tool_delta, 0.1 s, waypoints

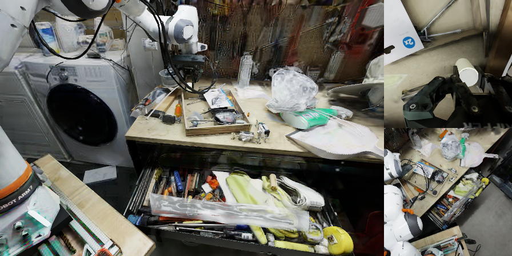R -18 397 885, 0 100 0, -98 0 18, 33. Camera 438, -1 60 80, 100 1 0

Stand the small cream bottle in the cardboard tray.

R500500485500500499467
